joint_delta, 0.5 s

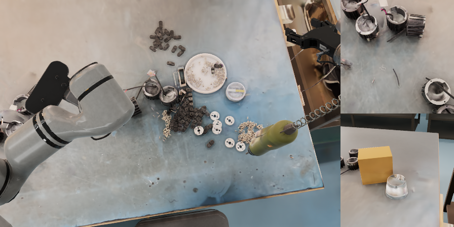R joints 23 103 -57 -91 -135 -76 153, 512 -333 180, 76 20 -61, 25 -97 0, 64. L joints -66 -95 115 84 128 113 -295, 373 183 132, 16 25 -96, 83 -56 -1, 24. Camera 175 27 845, 25 -3 -97, -13 -99 0

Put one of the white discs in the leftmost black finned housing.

L414496537411473474483497
